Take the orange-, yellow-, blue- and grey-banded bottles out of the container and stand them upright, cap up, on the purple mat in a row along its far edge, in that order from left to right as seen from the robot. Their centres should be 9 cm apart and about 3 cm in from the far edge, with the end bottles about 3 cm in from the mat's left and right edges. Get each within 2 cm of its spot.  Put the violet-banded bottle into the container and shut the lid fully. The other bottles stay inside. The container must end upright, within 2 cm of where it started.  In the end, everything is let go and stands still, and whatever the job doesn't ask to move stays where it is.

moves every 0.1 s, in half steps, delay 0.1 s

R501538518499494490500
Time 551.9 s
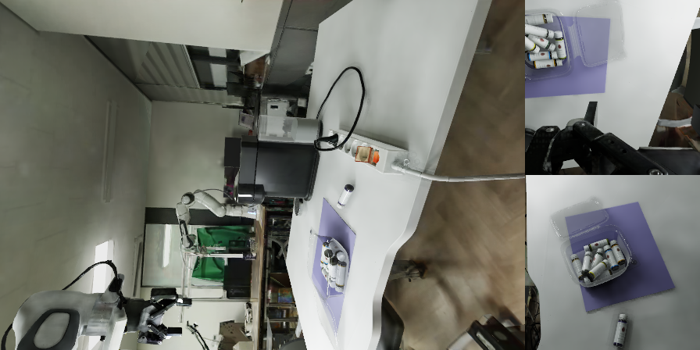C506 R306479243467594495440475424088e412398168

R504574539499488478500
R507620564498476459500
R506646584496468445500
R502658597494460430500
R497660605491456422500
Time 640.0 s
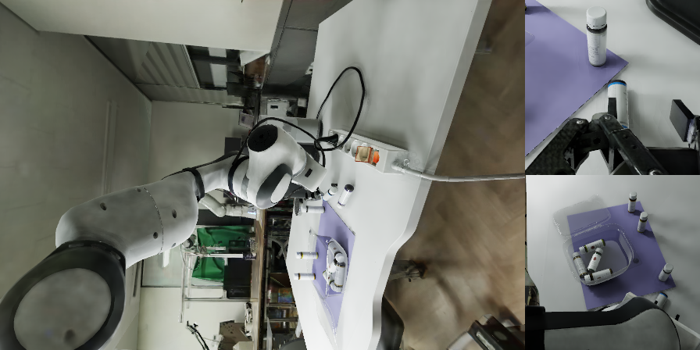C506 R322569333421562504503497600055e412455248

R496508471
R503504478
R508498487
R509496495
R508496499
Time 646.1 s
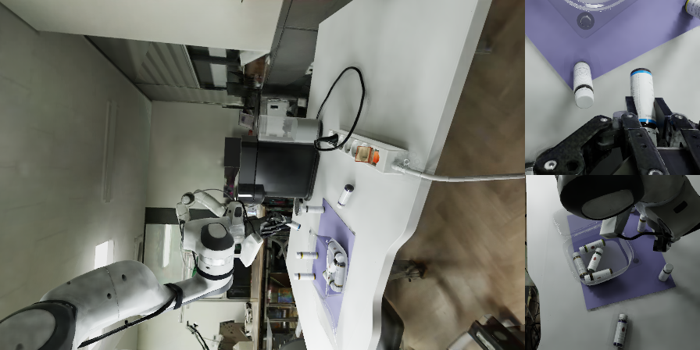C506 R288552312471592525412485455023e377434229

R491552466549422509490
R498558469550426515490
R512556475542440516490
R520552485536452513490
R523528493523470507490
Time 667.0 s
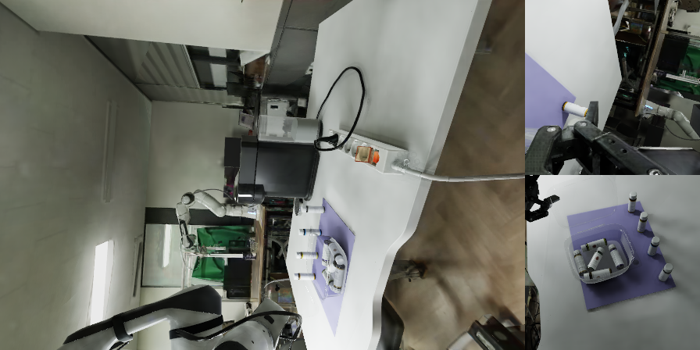C506 R299531241407536510463408489087e394404196

R567486597483516463500
R559500606478518460500
R554510611476520460500
R550526612476520460500
R546540614477520462500
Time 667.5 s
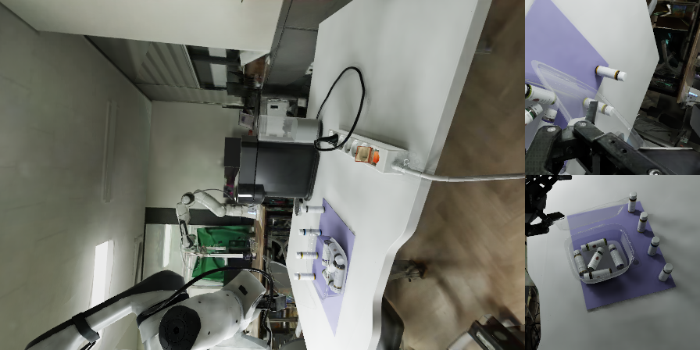C506 R310530259420558515442418504087e396402190

R536566602481516467500
R529588595486512472500
R522604582489510478500
R518612573490506482500
R512608556492504487500
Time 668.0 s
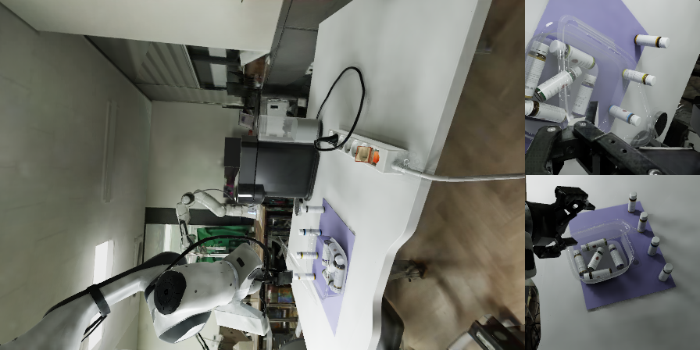C506 R316540273431571516431429515087e395406202

R507600546496500489500e483560601
R505594535497500492500e481556586
R504588529501500494500
R501562522
R501542520
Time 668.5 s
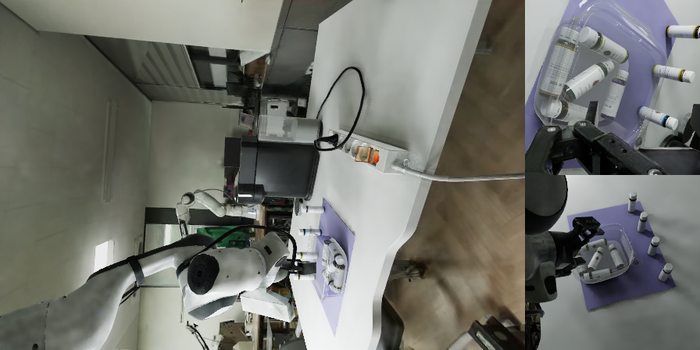C506 R317555277433572514429431517087e393414216

R501522518
R503512519
R504508515
R504508513501502494500
R503508510
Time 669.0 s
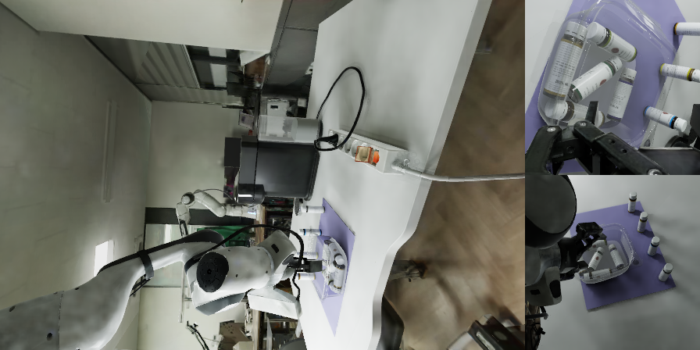C506 R317557278433573515429432516087e393416219

R501508506
R502506502
R502504500
R502504498
R502504498
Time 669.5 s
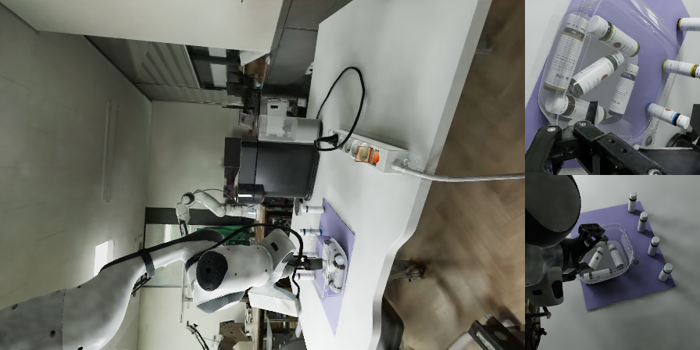C506 R317558279434574516428432517087e392416218

R502504498
R502504498
R502476498504498499500
R502448498510494499500
R510410497519492497500
R517374494527492496500
R539354483531492494500
R561348471534492491500
R560384466525494494500
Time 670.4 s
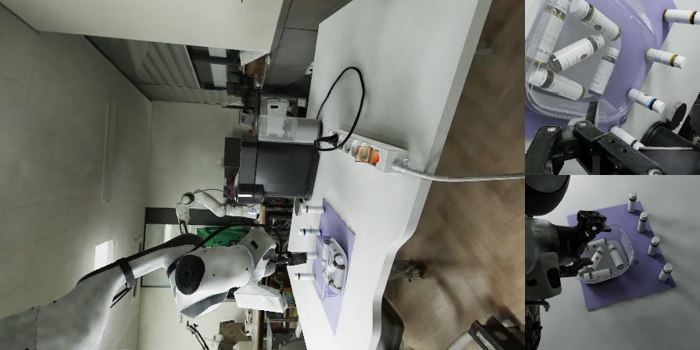C506 R318543282436573523426433506087e393410209

R550424465517496494500
R533460466508496497500
R520480473
R513488478
R511488483
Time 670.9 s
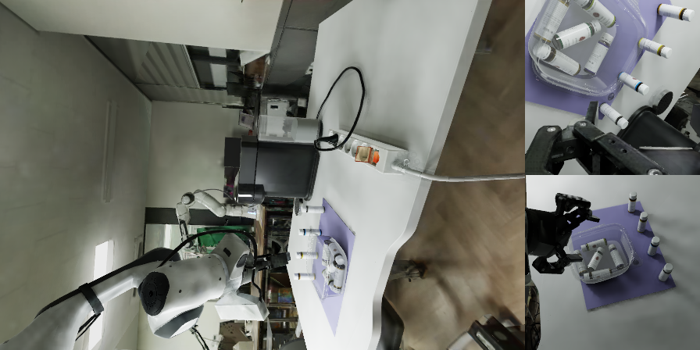C506 R323535279438574527424436501087e395404197

R506484485
R504484488
R501486492
R499492496
hold
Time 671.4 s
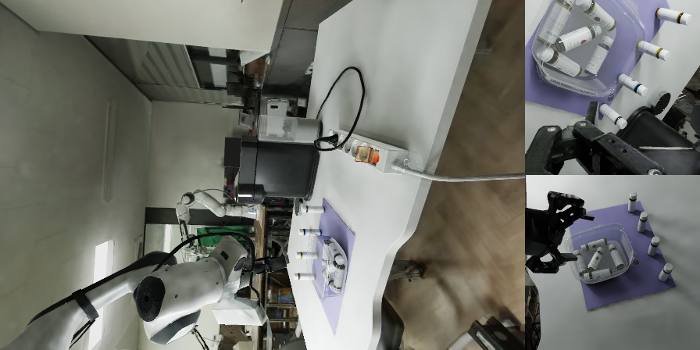C506 R324533277437573527424435499087e396403194

R498502502
R497504504
R497504504
R497504504
R497504504
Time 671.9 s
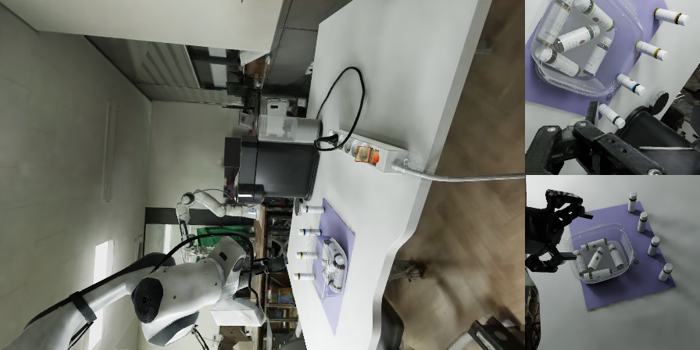C506 R324532277437573527424435499087e396403193

R497504504
R497504504
R497504504
R497504504
R497504504
R497502504
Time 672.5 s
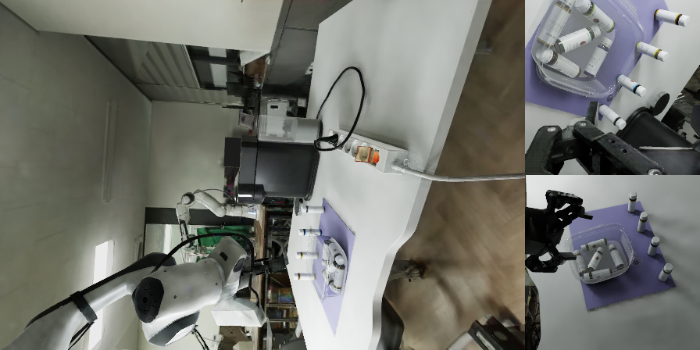C506 R324533277437573527424435499087e396403193

R497500506
R497498506
R499498504
hold
hold
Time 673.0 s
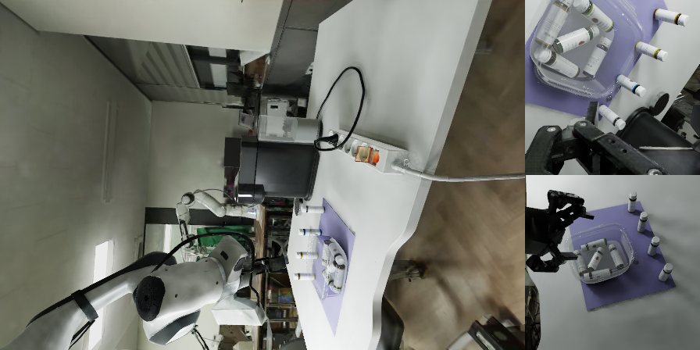C506 R324533278437573527424435499087e396403194

hold
hold
hold
hold
hold
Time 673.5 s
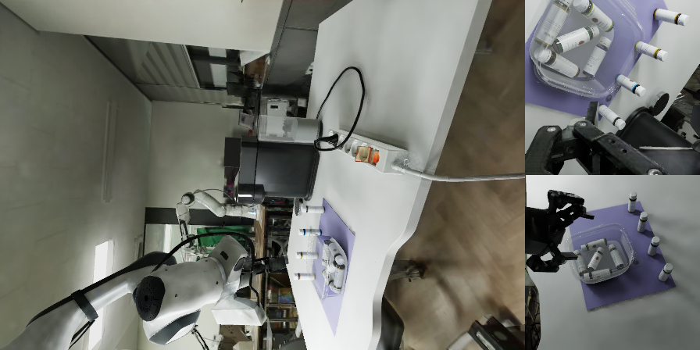C506 R324533278437573527424435499087e396403194

hold
hold
hold
hold
hold
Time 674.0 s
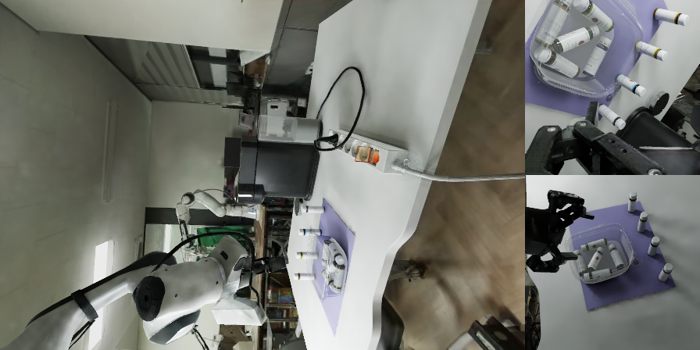C506 R324533278437573527424435499087e396403194

hold
hold
hold
hold
hold
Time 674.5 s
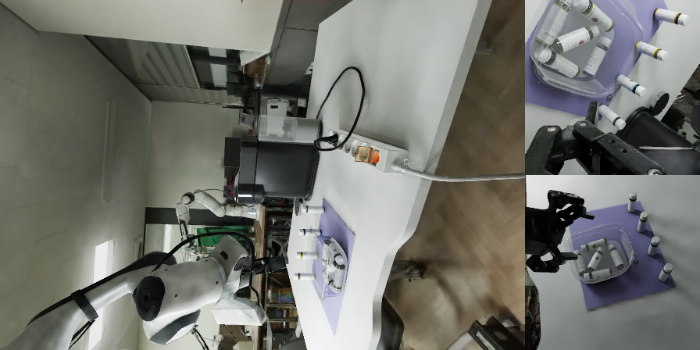C506 R324533278437573527424435499087e396403194

done
